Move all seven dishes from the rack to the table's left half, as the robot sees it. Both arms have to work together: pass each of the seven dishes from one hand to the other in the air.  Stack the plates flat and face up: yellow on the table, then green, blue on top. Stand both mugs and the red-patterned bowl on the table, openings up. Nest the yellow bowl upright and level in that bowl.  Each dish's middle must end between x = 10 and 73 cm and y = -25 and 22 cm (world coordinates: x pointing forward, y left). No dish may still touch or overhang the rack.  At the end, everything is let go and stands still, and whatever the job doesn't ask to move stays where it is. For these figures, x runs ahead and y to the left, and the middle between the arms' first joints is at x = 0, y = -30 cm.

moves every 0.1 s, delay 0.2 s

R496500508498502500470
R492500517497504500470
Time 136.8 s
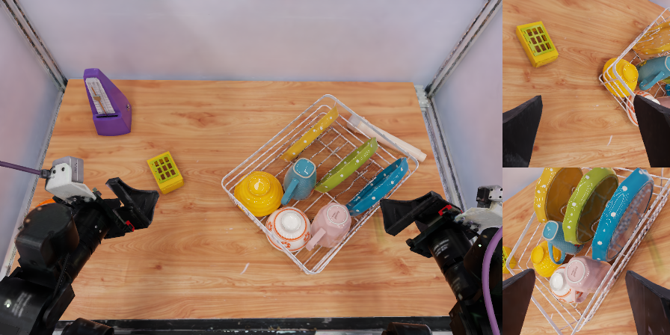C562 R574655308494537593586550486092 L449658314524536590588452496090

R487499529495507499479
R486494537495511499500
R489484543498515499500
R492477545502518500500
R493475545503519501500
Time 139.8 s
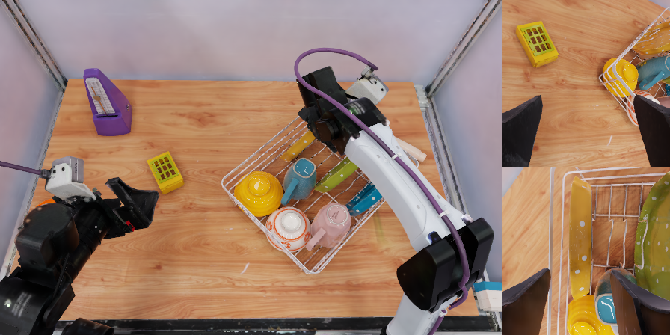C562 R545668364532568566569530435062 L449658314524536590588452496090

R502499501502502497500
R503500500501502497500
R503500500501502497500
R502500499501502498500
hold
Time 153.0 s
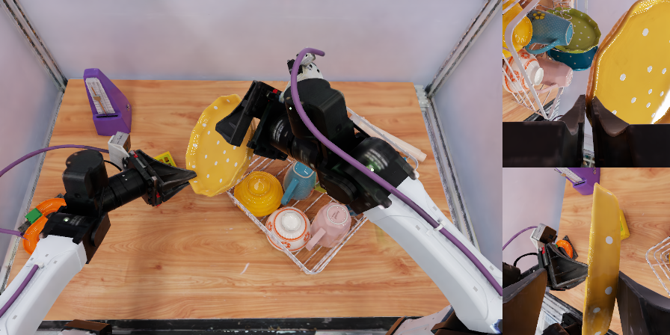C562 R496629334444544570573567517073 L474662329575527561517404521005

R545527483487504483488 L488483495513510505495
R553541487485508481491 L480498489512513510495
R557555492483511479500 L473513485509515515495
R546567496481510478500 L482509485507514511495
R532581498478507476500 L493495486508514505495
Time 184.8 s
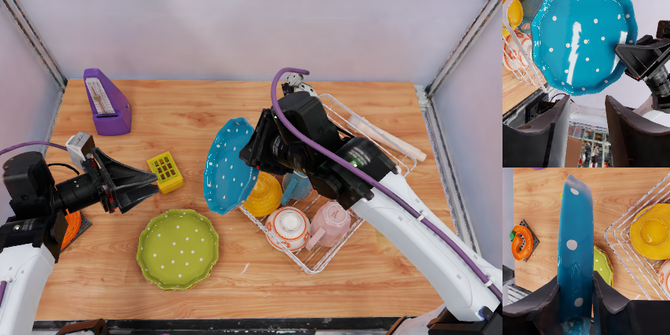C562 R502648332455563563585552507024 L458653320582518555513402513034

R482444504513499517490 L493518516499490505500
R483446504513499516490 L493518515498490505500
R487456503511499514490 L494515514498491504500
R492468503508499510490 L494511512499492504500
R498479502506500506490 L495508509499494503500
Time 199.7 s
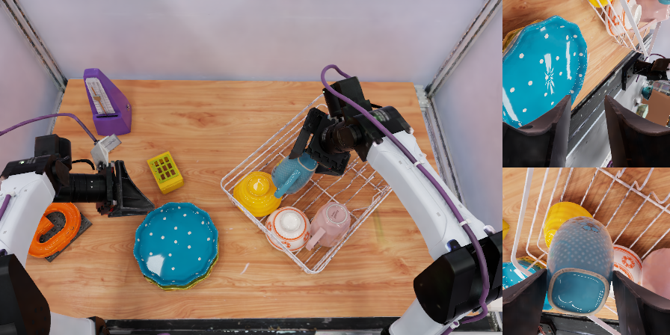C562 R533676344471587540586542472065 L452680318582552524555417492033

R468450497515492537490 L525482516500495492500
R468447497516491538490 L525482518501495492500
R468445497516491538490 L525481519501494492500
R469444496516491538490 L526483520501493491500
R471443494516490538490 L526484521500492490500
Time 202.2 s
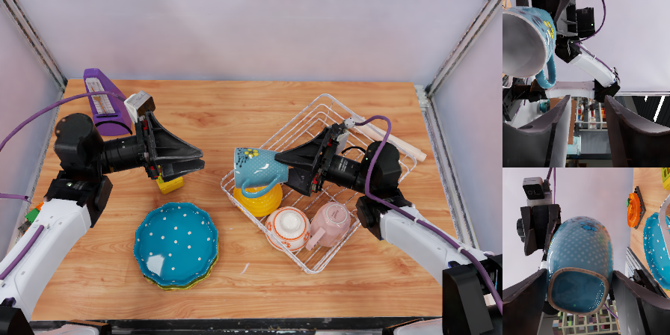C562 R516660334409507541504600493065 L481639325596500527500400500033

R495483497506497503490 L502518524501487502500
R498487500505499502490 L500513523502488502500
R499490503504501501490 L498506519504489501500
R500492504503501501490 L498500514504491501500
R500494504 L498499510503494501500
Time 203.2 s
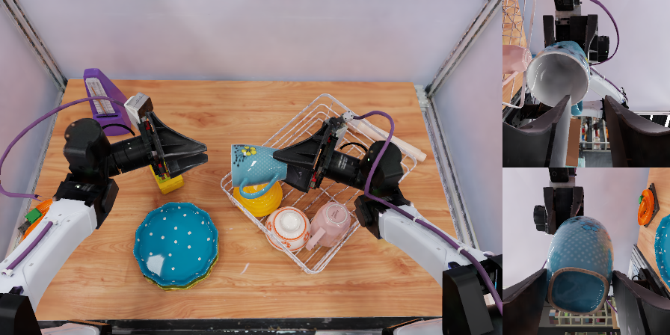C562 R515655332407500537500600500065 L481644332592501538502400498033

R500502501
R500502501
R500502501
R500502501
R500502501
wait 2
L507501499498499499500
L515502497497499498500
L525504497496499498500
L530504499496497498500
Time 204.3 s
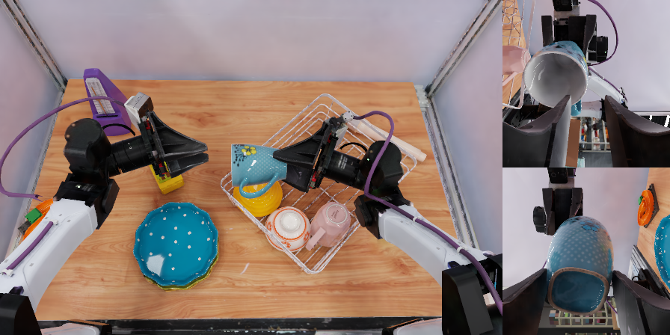C562 R515655332407500538500600500065 L483644331593501537501400499033

L531502503498496498500
L531502506498495499500
L527503509499495499500
L524501510499495500500
L514496511501495499500
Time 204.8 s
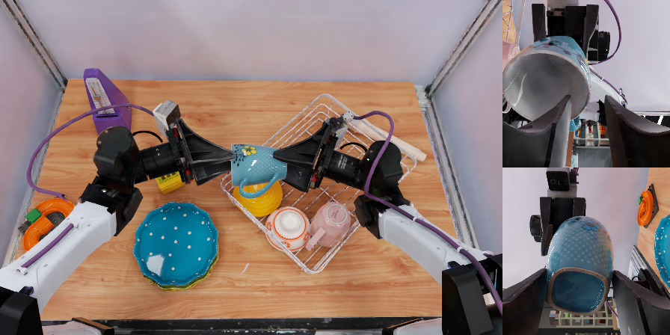C562 R515655332407500538500600499065 L497646328594501535500400503033

L506492511502496499500
L501488510503496499500
L499487509504497499500
L499488508504498499466
L500489507503498499466
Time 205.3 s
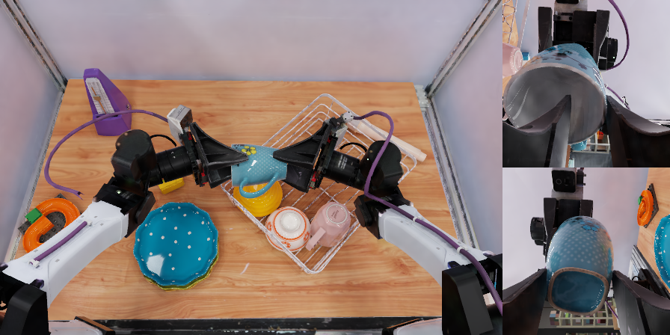C562 R515655332407500538500600499065 L500648329593503538501400505033

L500491506503498499478
R501499500504500499490 L499499504499499500491
R501499500504500499490 L499500504499499500492
R501499499504500499490 L499499503499499500492
R500501499503500498527 L498494501501499499492
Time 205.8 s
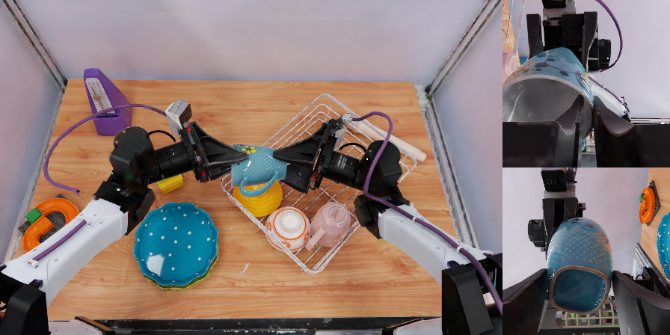C562 R515656333408501538499600495065 L500645330593500538500400501008

R500503499502500498527 L495489501502499498492
R500505499501500498525 L495485500504499497492
R500508499497500499500 L495479498507501496494
R511509499494500499500 L496475497509501495494
R521510499493500499500 L496474497509501495494
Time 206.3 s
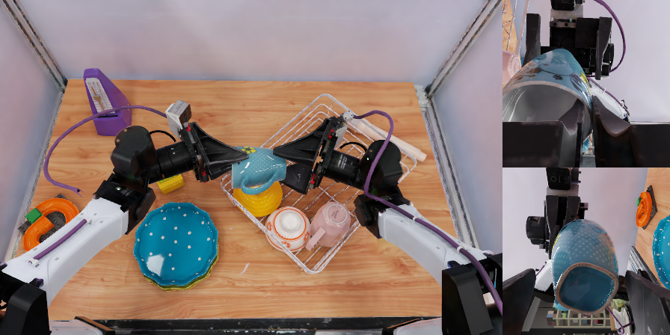C562 R515655333408500538501600501091 L500647331592502539500400503006

R534512497492500496500 L488479494508501500494
R544514494491500494500 L480484491508501505494
R541518488488500486500 L469492488506500512494
R533523482486499480500 L463494481507501517494
R522528480484499477500 L461495475507503519494
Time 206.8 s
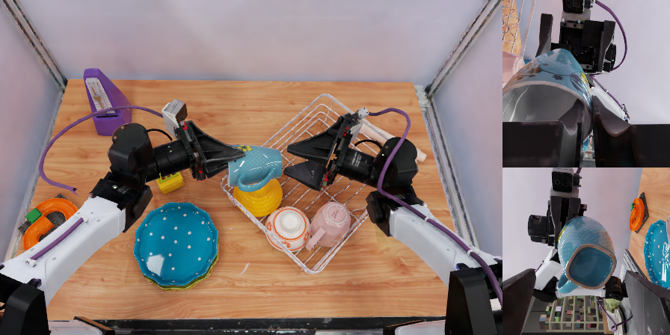C562 R525655335409504542506600505091 L496649333590508543506400507006

R518532478482499476500 L461499472506505521494
R517538477480501476500 L462507472503505521494
R518540478479503475500 L462514472501505522494
R520537478481504475500 L462516471500505522494
R521532477483504475500 L461515471500505522494
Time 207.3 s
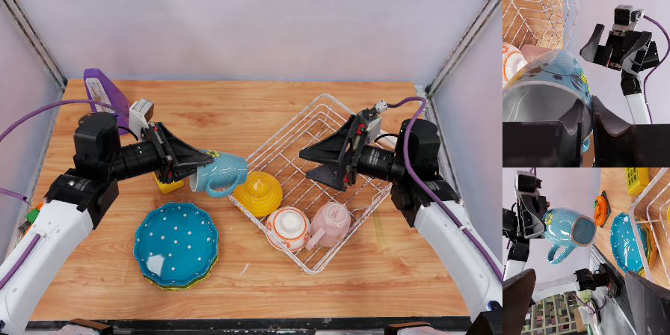C562 R531657332414529542534594503091 L481652330583532546531405509006

R520528476484504475500 L461512472501504522494
R520527476485504475500 L460511473502504522494
R521526475485505475500 L461511473501504522494
R519526474485504476500 L460511474501504522494
R519525473485504476500 L460511475501503522494
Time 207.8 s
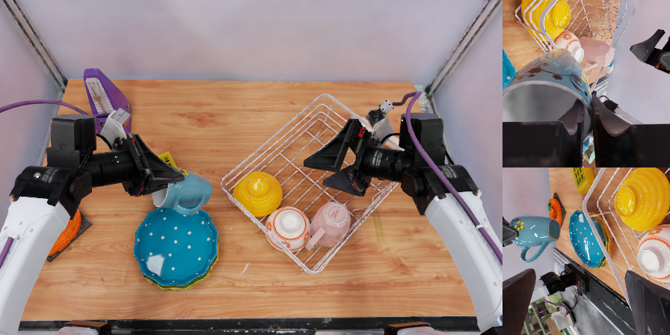C562 R538662330429554545560580498091 L466660324569557545557419516006

R519523474486504475500 L460512476501503522494
R519523474486505475500 L460512476500503523494
R520523475486505475500 L460511477500503523494
R521525475486506475500 L459511478500502523494
R522526476486507474500 L458512479501502523494
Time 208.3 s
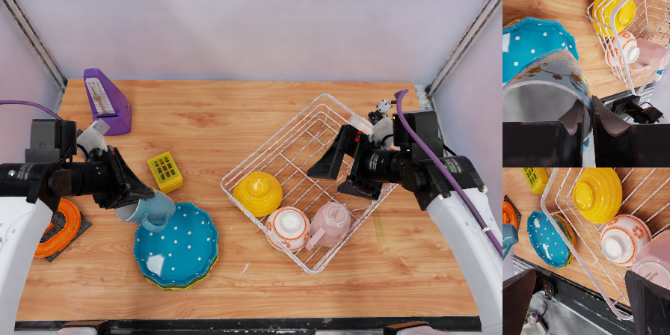C562 R542665327449573546580559495091 L450668319548578542578441521006

R521527477487507474500 L458514480500501524494
R520528479487507473500 L458517480500501525494
R521530480487507473500 L460524481498501526494
R521530482487508474500 L463529480497501526494
R519527483488507479500 L472525483497501520494
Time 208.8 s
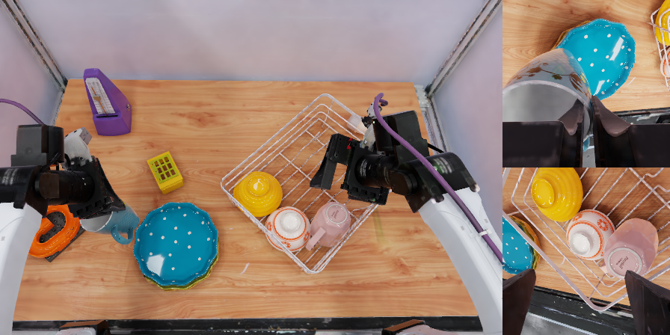C562 R545668324473585546593535492091 L435673314521589541591467524006

R518524483489508481500 L480524488498501517494
R517521484490508483500 L486521494500501515494
R515520484490507484500 L491522496501502514494
R514519485490508486500 L492520496501502512494
R514518485490508488500 L494516498502501510494
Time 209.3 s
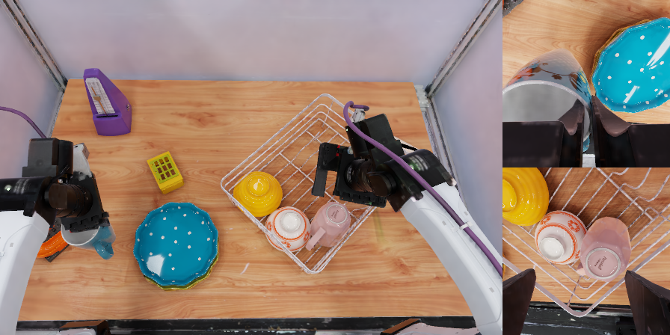C562 R548673324491589545598514490091 L428683310501594534596489527006

R513517485490508489500 L496512499503500508494
R512516485490508490500 L499511500503500506494
R511516485491507490500 L500511499503500505494
R511516484491507491500 L500511499502499505494
R512516484491507491500 L500512498502499505494
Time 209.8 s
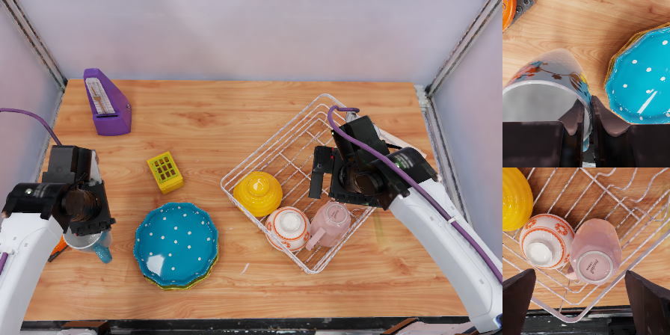C562 R548675324501589545599505489091 L427688310493594534597498525006

R512516483491507492500 L500509498502499504494
R512516483490507493500 L499508498
R511515483490507494500 L498505497
R511515483490507495500 L498504497
R511514482490507495500 L499504496
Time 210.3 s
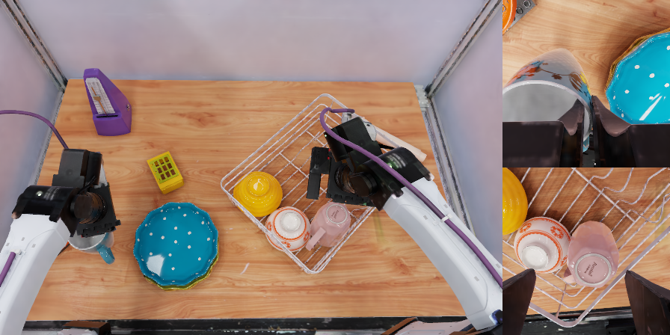C562 R549676324504589546599501488091 L427690310489593535596501526006

R510513482490506495500 L499505496
R510512483491505496500 L499503496
R508510486492504497500 L499501498
R506507489495503498500
R504505493496501498500
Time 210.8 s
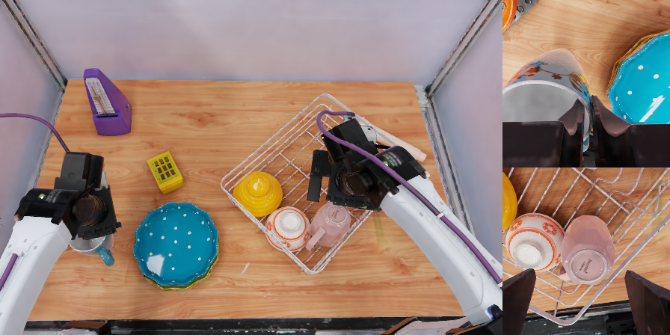C562 R550678322509591540599498484091 L427692309488593534596502526006

R503504496
R502504497
R501503499
hold
hold
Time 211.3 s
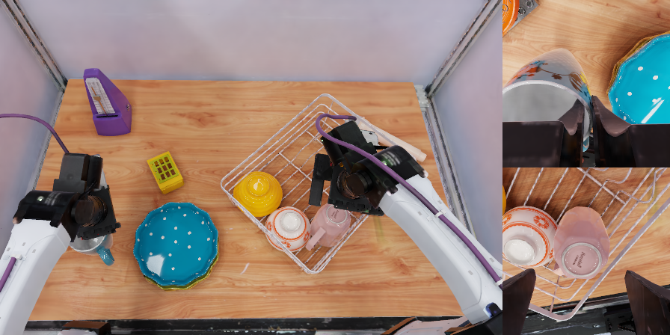C562 R551679320511592537598495482091 L427691309488593536596502527006

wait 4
R499499501
R499499502
R499499502
R499499502
R499499501
hold
hold
R499508501 L501506499498501498494
R499518500502500501500 L501513499497501496494
R500529499 L501523498495502495494
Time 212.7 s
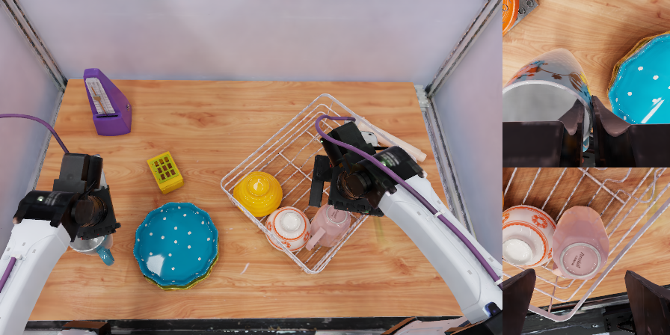C562 R551679320511592537598495483091 L427691309488593536596502527006

R499533499503500502500 L502530499495503493494
R497528502506500503500 L501528501496502494494
R495523505507500504500 L502523503499502495494
R494511507507500504500 L503514504500502496494
R495506506505501503500 L503508504500502497494
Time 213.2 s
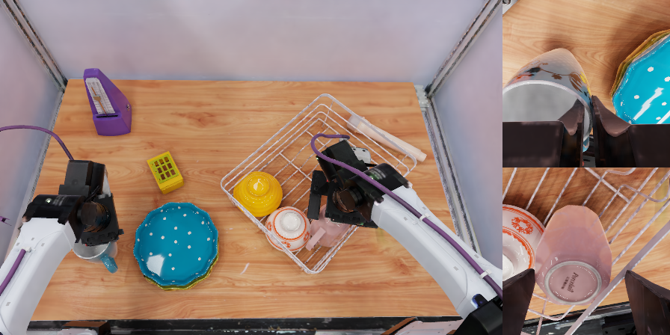C562 R553692318512593535598494483091 L427700307492595529597500526006

R496501504503501502500 L502505502499501497494
R497499502 L502504499498501497494
R498499500501501501460 L502504498498501497520
R498499499500501501460 L501504497498501497520
R498499499500501501460 L501504497498501497518
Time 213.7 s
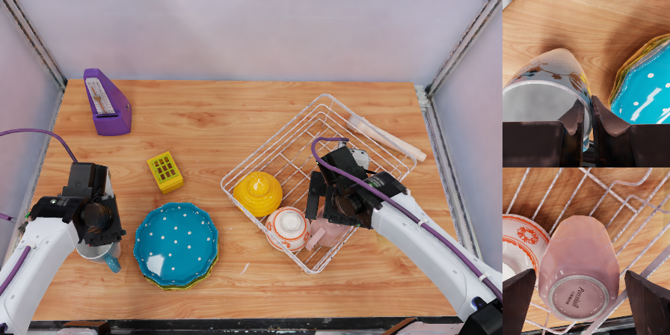C562 R552695319510591539598497483080 L428703308493595530597499525007

R498499499500500501460 L501504497498501497500
R499499499500501501460 L501494497497501497500
R499499499500501501460 L501484497497501497500
R498493501501500501490 L503471498498501492500
R498487503502500501490 L504460499499502487500
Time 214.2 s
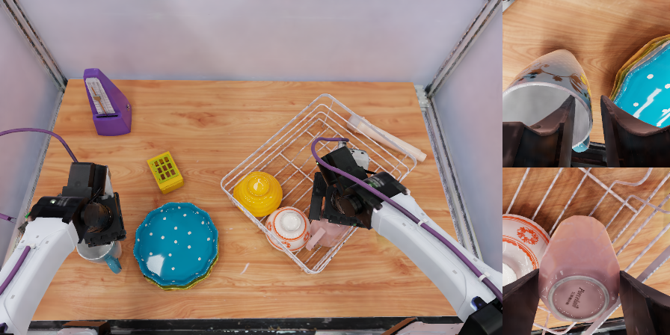C562 R552695319510591540598497482075 L427702308493595530597499525025

R499479507503500501490 L512459500500503480508
R500470511504500501490 L522461499500504475508
R499456513505499504490 L532466499500506472506
R499447514506499506490 L537469500501506471500
R497447512505498514490 L538470501501506471500
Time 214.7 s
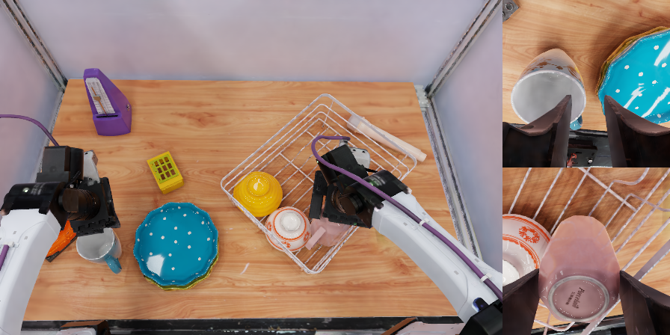C562 R551691320510591540598498482075 L429689312508593535595482525032

R496451508504496521490 L538471503501505471500
R494455505504495527490 L538470505501504471500
R490456504504493529490 L539470507500504471500
R481456506506491531490 L539470508500503470500
R475456509507490533490 L539468508500503470500
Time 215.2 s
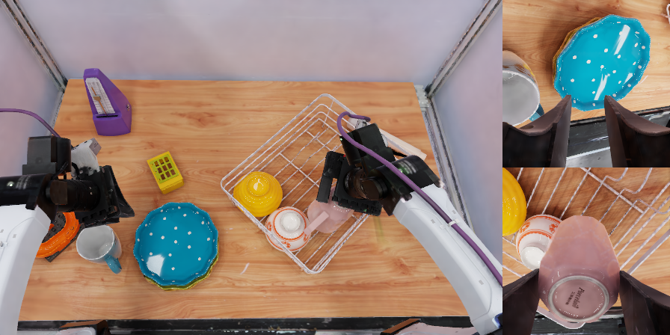C562 R551679322492591542596518479075 L440680315534586539588457517032

R471458510508490534490 L539467509501503470500
R469457513510490535490 L539464512503503470500
R466457515512491536490 L539463514504503470500
R465458515512491537490 L539462515504503470500
R464461513511492537490 L540461515504504470500
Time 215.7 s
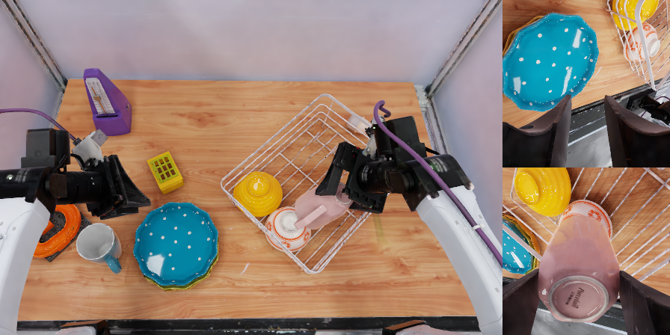C562 R545672323462583540586548482075 L450672318556573540574434515032

R464464512510491537490 L539461514504505469500
R464463512510491537490 L538462514504505469500
R465461513511492538490 L537464512503506469500
R466459513512492538490 L537467510502506470500
R467457513513492538490 L537467509502507471500
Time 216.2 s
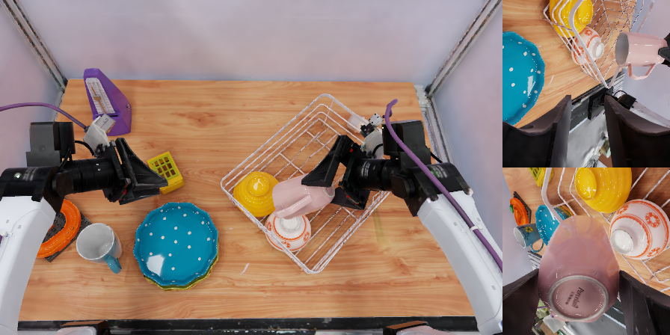C562 R535669326435565540565574484075 L461662324574551544553416508032

R468454512514492538490 L535466510502507471500
R469452512515491537490 L533466509503507472500
R477454509515491529490 L524472506502506478500
R479455507515491526490 L520474505502506480500
R479460505514491523490 L517475504502506483500
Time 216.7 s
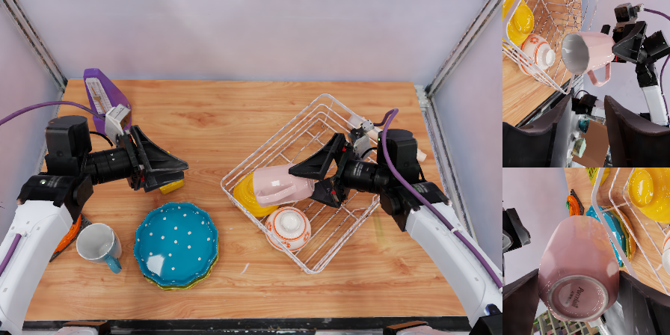C562 R526667330418538543535592485075 L473654329586527543528404504032

R480466502513491522490 L517479503502506484500
R483471501511491519490 L515484501501506487500
R487470500512492516490 L512487499501506489500
R490469500513493514490 L510488499501506490500
R491470499513494513490 L509490498501506491500
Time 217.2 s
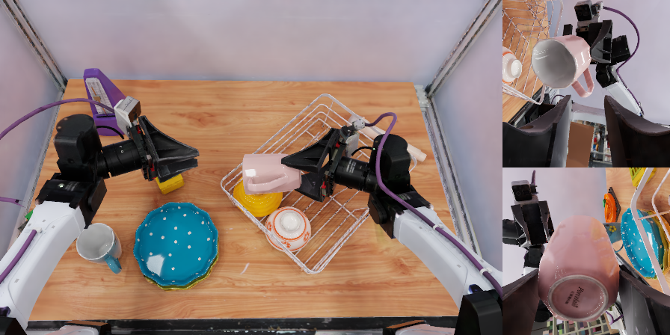C562 R521663333412520542516598487075 L478647332589512543514401501032

R491474498512494512490 L509493498500506492500
R491477498511494512490 L509494498500505492500
R493478498511494510490 L508495497500505494500
R495479497511495507490 L505498496500505496500
R498479496512496505490 L503499497499504497500
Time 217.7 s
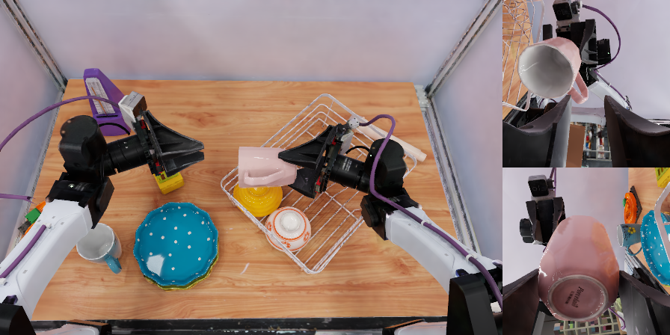C562 R518661334410509542505599489075 L480644333591504542505400498032

R499480495512496504490 L501501497499504498500
R499482495511496503490 L501503497498504499500
R499483496510496503490 L501505497498504499500
R499485497509497502490 L501505496498504499500
R499487498508498502490 L501505497498503500500
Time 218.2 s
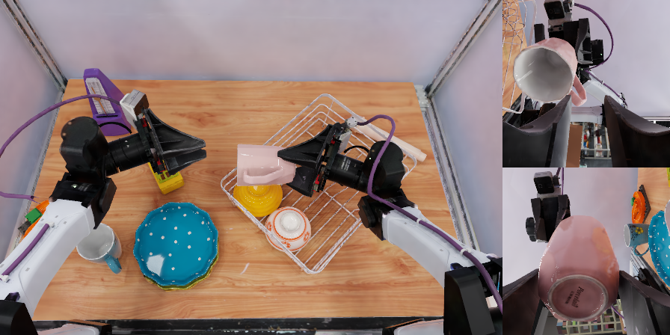C562 R517659333409505541502600492075 L481643333591502541503400497032

R500491500506499501490 L501503497
R500493501504500501490 L500501498
R500496503
R500498503
R500499503
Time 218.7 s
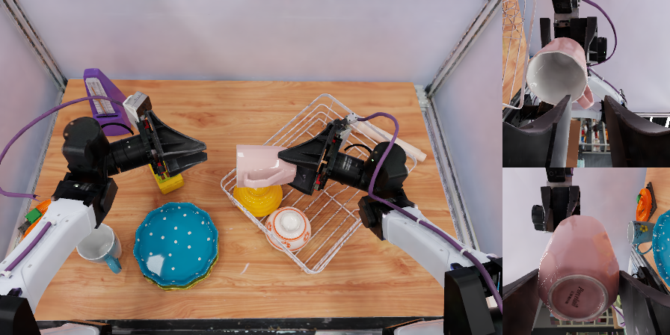C562 R517655332407501538500600499075 L481644332592502538502400499032

R501499503
R501500503
R500500503
R500499503
R500499502
R500499502
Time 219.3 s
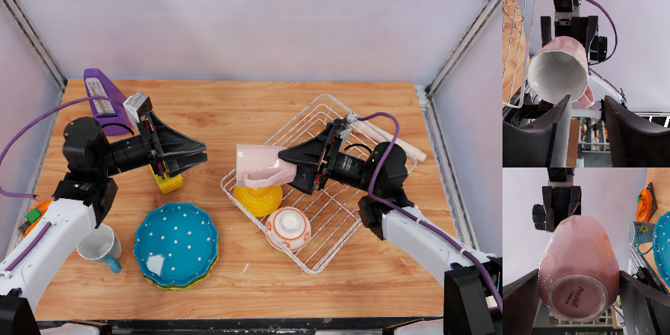C562 R517656332407501538500600499075 L481644332592502538503400499032

hold
hold
hold
L509499500
L518499500
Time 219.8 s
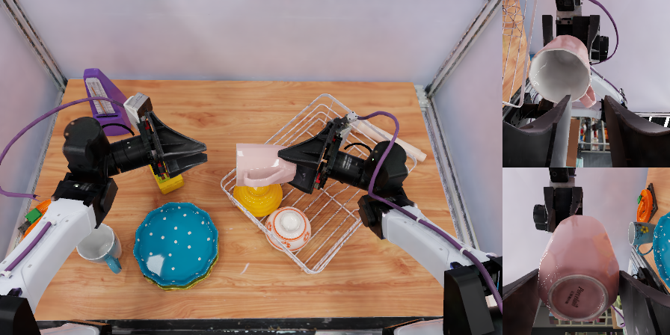C562 R517655332407500538500600500075 L481644332592502538503400500032

L529499499
L536499500499499500500
L537499503
L537497506499496500500
L534493508500496499500
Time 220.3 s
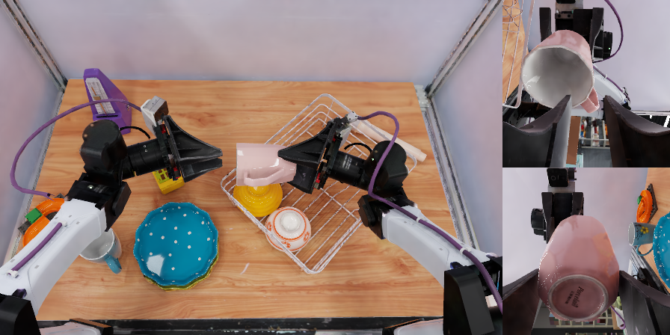C562 R517655332408500538500600499075 L492646329594504535504400501032

L531491508500495499500
L520491509500496499500
L510491508500496498500
L503490508500497498500
L502491507500497498500
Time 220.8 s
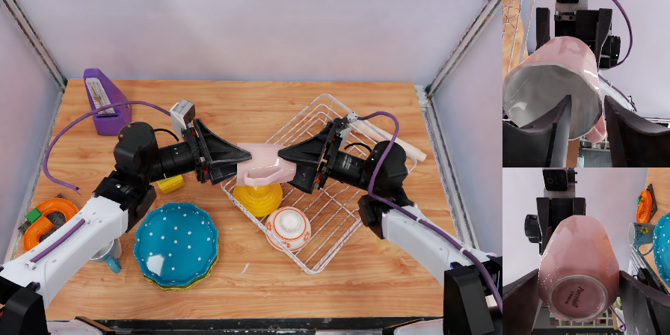C562 R517655332408501538500600499075 L502647330593506536506400501032

L502490505500498498467
L502490505500498498467
L502491503500499498478
R501498499 L501498501499500499494
R501499498 L501498501500500499494
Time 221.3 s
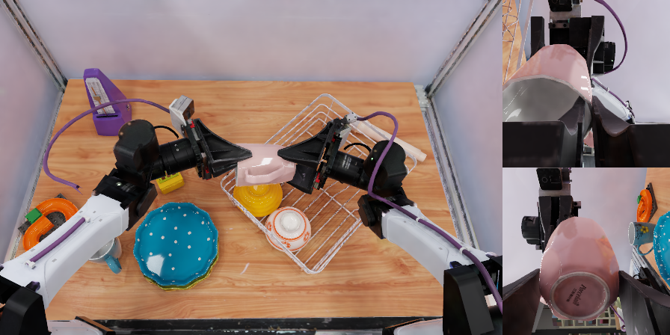C562 R517656333408501538500600497074 L502645331592505539505400501006

R500499498 L501498500500500499494
R500501498501499499518 L499492500502500498494
R500503498500499499518 L496486499504500497494
R500505498499499499517 L496481499506500496494
R500510498497499498500 L496474498508501495494
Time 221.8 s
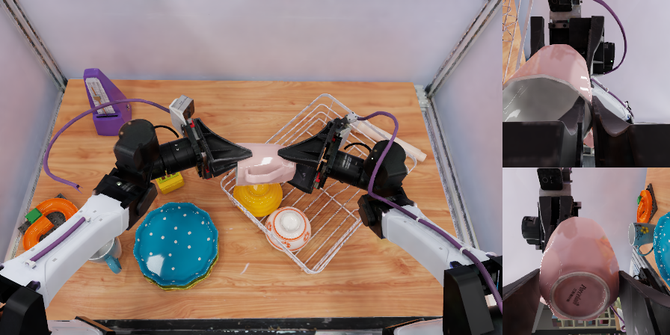C562 R517655333408500539500600498089 L502646332592505539505400502006

R510513498496499498500 L496471497510501494494
R520513498495499498500 L496469497510501494494
R532516496494500494475 L489475500512503499494
R539520493492501491475 L481480504513504505494
R529526486489502484482 L470487507514507512494
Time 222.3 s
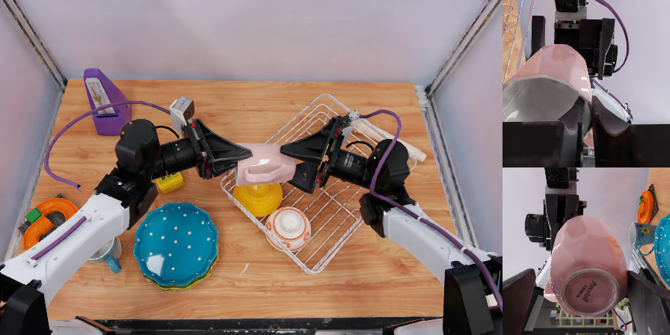C562 R520655334408500539500600499084 L502646332592506539505400503006

R515532480487502479500 L462498510514508518494
R503537480485502476500 L459508508512510522494
R500543482483503476500 L460516505510512524494
R498547483481504476500 L461520501509514525494
R499547482481505476500 L460521498508515524494
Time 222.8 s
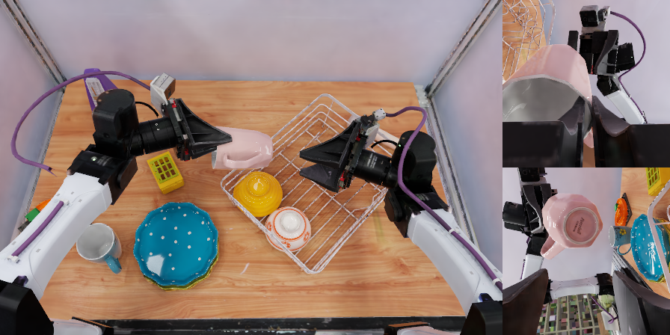C562 R528656332413518545519598497066 L490644340590520539525403493006

R500542481483505476500 L460520496507515523494
R501537481486505476500 L459518495507515522494
R503534481487505476500 L459516495507514522494
R504535481487505476500 L458516497508513523494
R505535481486505476500 L456516498508512523494
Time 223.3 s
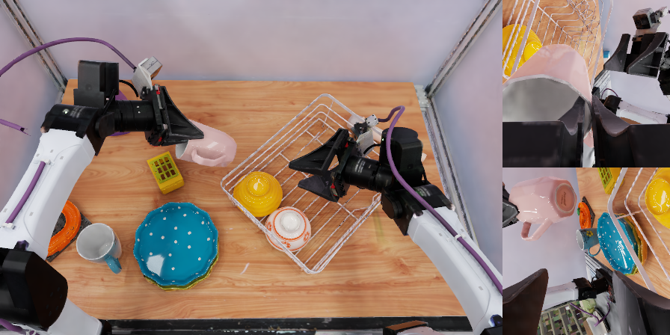C562 R526663330423543548541590486066 L476652346583546532553416484006

R505534480486506476500 L456515499507511523494
R506533480487506475500 L455515500507511524494
R507533480487506475500 L455514502507511524494
R509533480487506475500 L455514502507511523494
R510534481487506475500 L454514503506510523494
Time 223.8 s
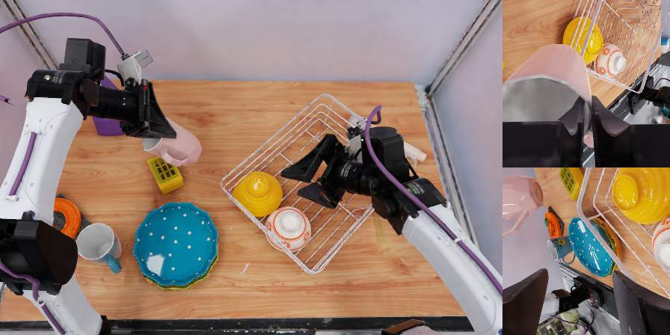C562 R525668327439562549559577477066 L461660351567568529574439473006

R511536481486506474500 L453514504506510522494
R511538481485506474500 L453513505506510522494
R512538481485507473500 L453513506506509521494
R514537481485507473500 L452513506506509521494
R515535481486508473500 L452513507506508519494
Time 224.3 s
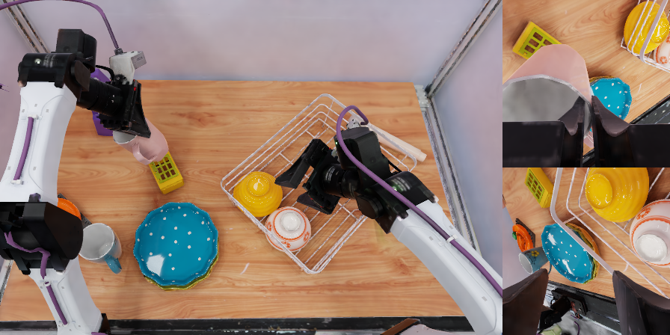C562 R524671325457576549574561471066 L445667356548583529586464463006

R516534481486508473500 L452513509506508518494
R518534481486509473500 L453513510506508517494
R519534481486509473500 L453514512507507515494
R520534481487509472500 L454515513507507514494
R521533481487508472500 L456516514507507513494
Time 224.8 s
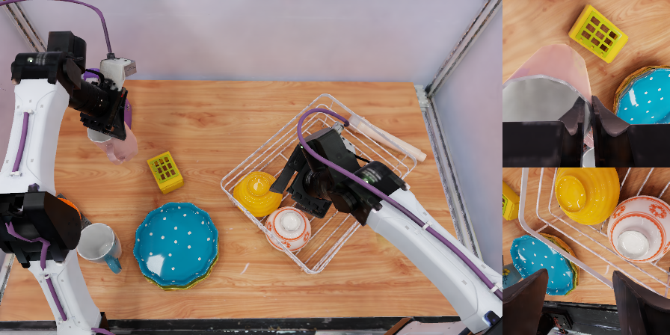C562 R522677324479586547583541463066 L430675359530591529589484457006

R521528482488507477500 L466513510505506509494
R523526483489506479500 L472515508504505508494
R524523483490506480500 L476515507504505506494
R522521483490505481500 L478515506504505506494
R519521482490504482500 L479512506504504505494
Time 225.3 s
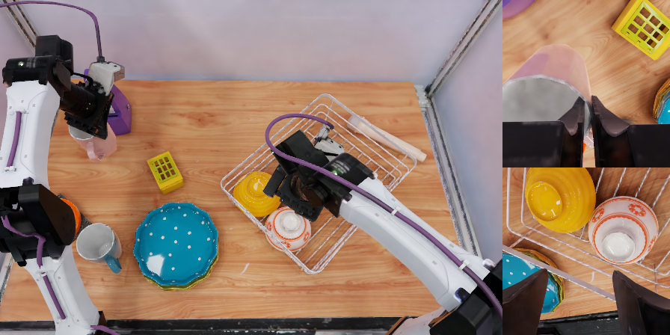C562 R523682323497590543586525456066 L419681362521593531589496454006

R520519482490503484500 L483506505504503504494
R520519482491503484500 L487505504504503503494
R520517483491503485500 L490507503503503502494
R519517483491502485500 L491509501502503501494
R519518483491502485500 L490508501502503501494
